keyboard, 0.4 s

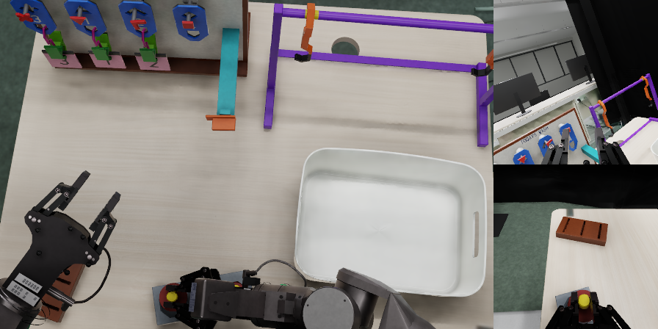R -107 908 68, -87 49 11, 11 -3 99, 15. L -164 642 158, 60 -26 75, 79 33 -52, 32. Camera 975, 0 96 28, 100 0 0

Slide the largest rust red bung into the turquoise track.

R> d19 r39 w37 i5 e5 j6 x15 L> d18 f41 w6 k2 q1 l2 z26
